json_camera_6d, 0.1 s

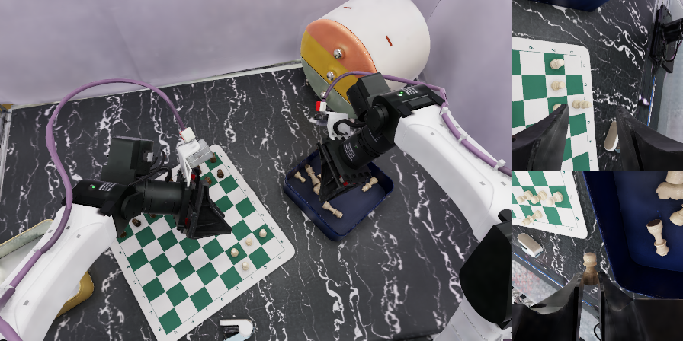R 139 43 670, -51 45 73, 79 -9 61, 14. L -64 90 623, 90 10 42, 37 34 -87, 45. Camera 754, 0 -40 -92
{"right": {"position": [0.139, 0.043, 0.670], "rotation": [-0.335, -0.890, 0.309, 0.790, -0.087, 0.607], "gripper": 0.014}, "left": {"position": [-0.064, 0.090, 0.623], "rotation": [0.233, -0.935, -0.266, 0.366, 0.338, -0.867], "gripper": 0.045}}

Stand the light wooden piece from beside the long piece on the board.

{"right": {"position": [0.115, 0.050, 0.656], "rotation": [-0.524, -0.851, 0.029, 0.483, -0.269, 0.833], "gripper": 0.000}, "left": {"position": [-0.023, 0.055, 0.614], "rotation": [0.154, -0.899, -0.411, 0.068, 0.424, -0.903], "gripper": 0.048}}
